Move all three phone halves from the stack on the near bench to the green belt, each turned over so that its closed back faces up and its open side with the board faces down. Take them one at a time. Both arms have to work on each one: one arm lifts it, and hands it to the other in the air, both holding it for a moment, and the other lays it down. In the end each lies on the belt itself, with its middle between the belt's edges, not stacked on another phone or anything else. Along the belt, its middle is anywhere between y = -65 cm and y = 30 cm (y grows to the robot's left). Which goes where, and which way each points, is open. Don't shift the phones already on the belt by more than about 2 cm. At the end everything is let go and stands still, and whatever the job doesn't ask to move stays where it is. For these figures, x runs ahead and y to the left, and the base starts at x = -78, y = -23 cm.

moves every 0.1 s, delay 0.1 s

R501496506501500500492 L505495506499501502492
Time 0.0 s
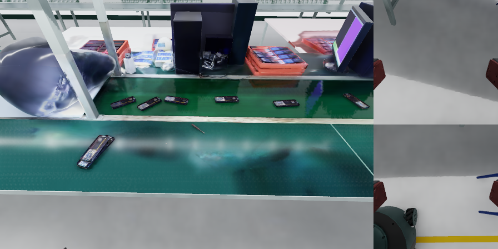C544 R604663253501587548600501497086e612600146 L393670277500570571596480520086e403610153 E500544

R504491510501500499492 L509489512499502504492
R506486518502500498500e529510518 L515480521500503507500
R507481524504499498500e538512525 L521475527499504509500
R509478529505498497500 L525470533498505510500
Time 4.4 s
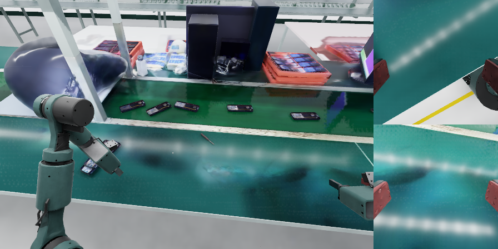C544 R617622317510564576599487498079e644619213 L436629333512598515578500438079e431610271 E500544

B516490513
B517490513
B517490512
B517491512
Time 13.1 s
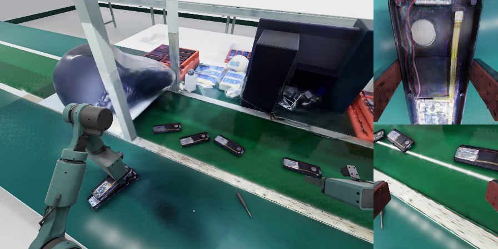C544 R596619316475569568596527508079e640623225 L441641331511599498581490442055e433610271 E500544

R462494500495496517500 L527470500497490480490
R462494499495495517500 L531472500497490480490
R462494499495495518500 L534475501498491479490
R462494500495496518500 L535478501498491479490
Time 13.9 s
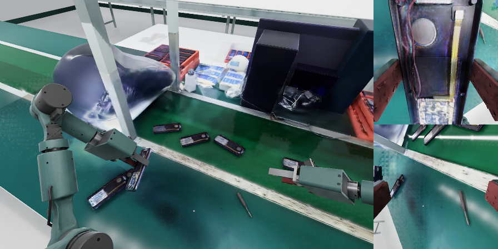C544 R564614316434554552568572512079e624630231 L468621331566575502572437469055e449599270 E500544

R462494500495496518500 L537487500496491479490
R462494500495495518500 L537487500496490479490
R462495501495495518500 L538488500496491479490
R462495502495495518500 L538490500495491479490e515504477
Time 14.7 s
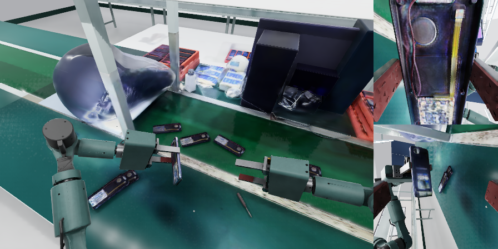C544 R536610317411524539529595507079e605635230 L494612331593533515535407491055e459600256 E500544

R484498501498498508500 L516497500498496491490
R484498501498498508500e488501497 L516497500498496491490e504505487
R494499500499499503500e496500499 L506499499499499497490e496510494
R487498502497498507500 L512499501499496491490
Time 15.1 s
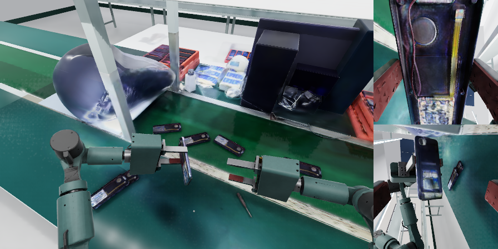C544 R531609317408518536521598506079e601635230 L500611331595524518526404494055e461603251 E500544

R487498502498498507500 L513498501498496491490
R495499500 L505500499498499497490
hold
hold
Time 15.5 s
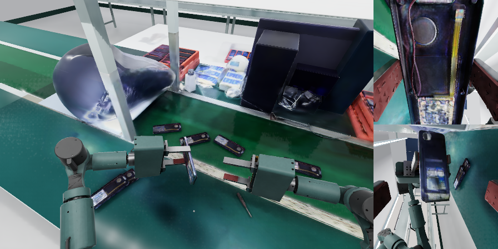C544 R528609318407513534515599504079e599635230 L502611331596518521519402497055e461604248 E500544

hold
L500500503501499499490e496505499
L500499510502496497490e487518495
L502498513501494494490e476531489
L508499506500495491490e469538483
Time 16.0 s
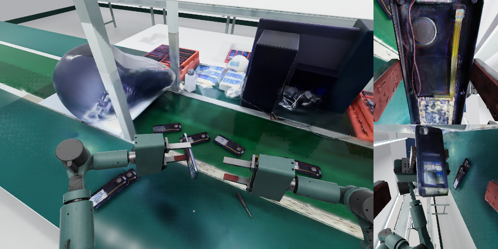C544 R528609318407513534515599504079e599635230 L503609335596513525515401496055e457609247 E500544

L515500494498497490490e467538478
L517502486496499490490e471531478
L512503486496501493490e481519485
L505502493498501497490e492507494
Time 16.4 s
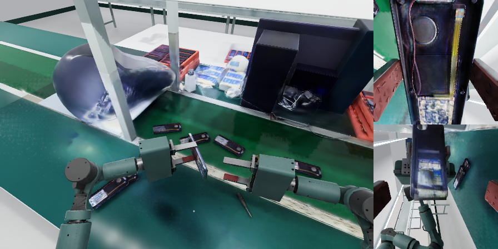C544 R528609318407513534515599504079e599635230 L509608332596501529501400500055e446622240 E500544

hold
hold
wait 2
R487500503498500505500
R475500507496499510500
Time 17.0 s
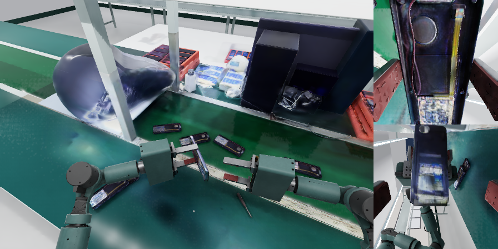C544 R527609319407512534514599504079e598635230 L509609331596500529499400501055e444623239 E500544

R466500509496498511500
R463499510497498509500
R473499507498499505500
R484499504
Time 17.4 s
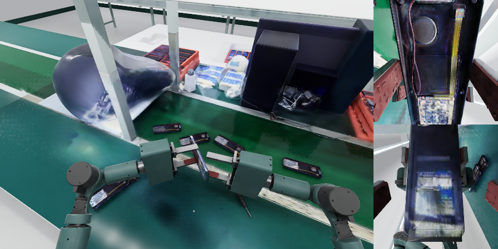C544 R514609322405501532501600499079e589635231 L509609331596500529499400501055e444623239 E500544

R493500502500500500460
R499500501500500500460
R500500500500500500460
R500501500500500500460
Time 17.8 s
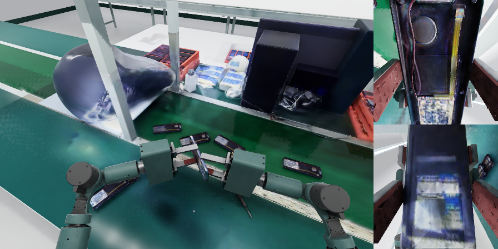C544 R512609323405500532500600499055e587634232 L509609331596500529500400501055e444623239 E500544

R500500500500500500460
R500500500500500500460
hold
hold
L500500500500500500524
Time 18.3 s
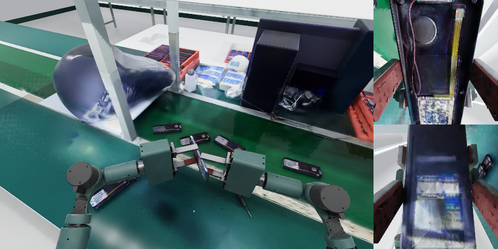C544 R512609323405500532500600499055e587634232 L509609332596500529500400501055e444623239 E500544

L500500500500500500524
L500500500500500500518
hold
hold
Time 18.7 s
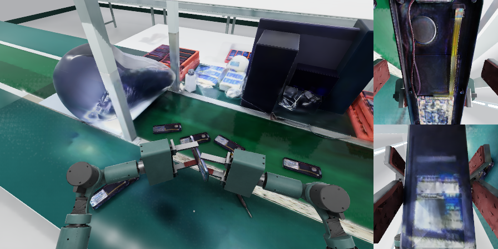C544 R512609323405500532500600499055e588634232 L509609331596500529500400501078e444623239 E500544

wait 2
R506501502 L493501498
R512501504 L487501497
R521503508501501493490 L478503495502503507500
R528507511501503487490 L471506494503506513500
R533509514502504482490 L465508496505508518500
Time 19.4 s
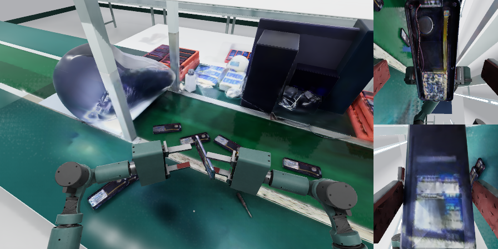C544 R518610325406506533506600499055e592634235 L502610329597505525506400499078e439625241 E500544

R535511515502504478490 L462510496507510522500
R536512516502505477490 L461511497507510523500
R537513516502505477490 L461512498507510523500
R536513516503505477490 L460512499507510523500
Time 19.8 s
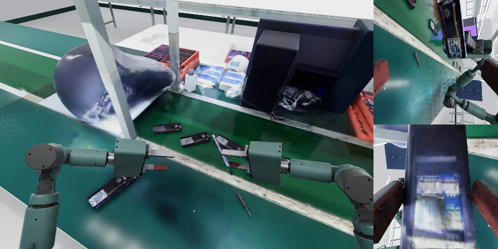C544 R533615331415534539537593499055e603631243 L487614327593533513535407487078e424626254 E500544

R535514516502505478490 L461512499506510522500
R536515516502505478490 L461514499507510522500
R536515516502505477490 L461514499507510522500
R535517516502505477490 L461515499506510522500
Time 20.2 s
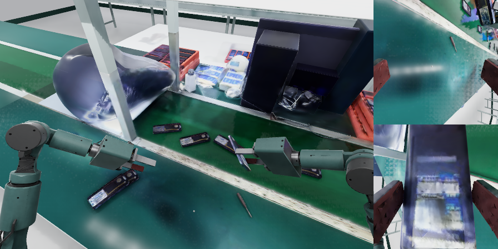C544 R549622338434559546566575498055e612626251 L470620327579561504559425471078e410622266 E500544

R534518516502505478490 L461516500506511523500
R533519515502505478490 L461517500506511523500
R533520515502505477490 L462517500507510522500
R532523514502505478490 L463518501507510522500
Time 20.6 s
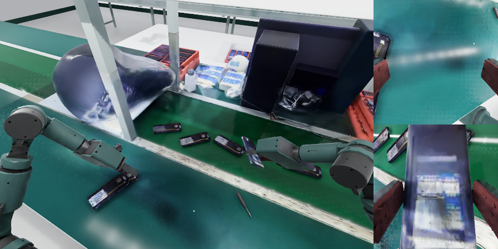C544 R563629344460576552587549494055e616622256 L454627326555583500574451454078e399616274 E500544

R530525514502505478490e494499504 L463520501506510523500
R525526511501505477490e487501503 L467520501506510523500
R518526508501505478490 L471520500506510522500
R511521505502504481490 L481518500505508519500
